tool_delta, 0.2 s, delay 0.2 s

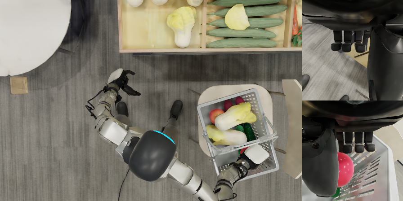R 422 1419 -348, 2 100 2, 71 -2 70, 70, tips -60 64 185, -65 149 191, -53 90 120, -71 98 115, -89 105 108. L -115 1577 -19, 79 61 -7, 26 -43 -86, 107, tips -27 -42 191, -29 -165 198, -30 -90 129, -51 -94 125, -70 -101 123. Camera 1731, -2 100 -7, 100 2 0

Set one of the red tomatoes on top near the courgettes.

R497507508495495493453t500500500i500500500 L500500500500500500500
